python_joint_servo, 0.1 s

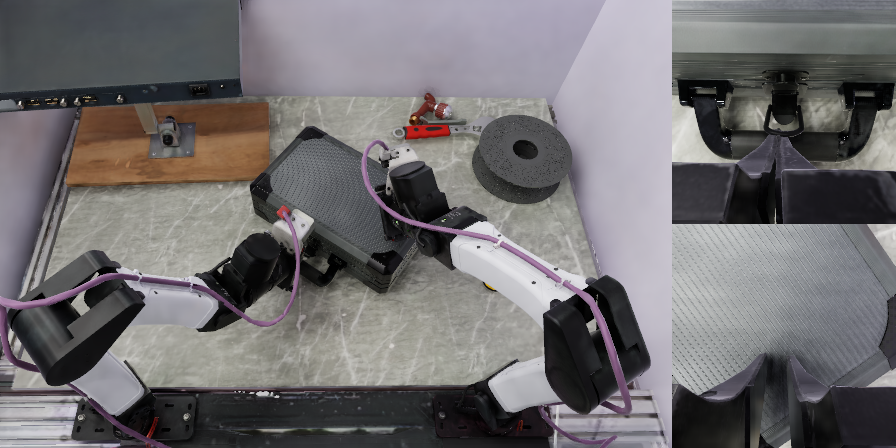R joints 30 81 51 -14 9 8, 331 -136 118, 69 23 -68, 31 -95 0, 15. L joints -48 91 30 33 -11 -5, 287 35 52, 73 -51 -46, -58 -82 -1, 0. Camera -180 -10 958, 51 -3 -86, -1 -100 2
right.servo_j([0.523, 1.408, 0.895, -0.252, 0.148, 0.143])
right.gripper.move(0.015)
left.servo_j([-0.831, 1.592, 0.527, 0.573, -0.197, -0.090])
left.gripper.move(0.000)

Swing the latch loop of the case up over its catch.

right.servo_j([0.521, 1.419, 0.891, -0.287, 0.147, 0.142])
left.servo_j([-0.820, 1.585, 0.590, 0.484, -0.163, -0.094])
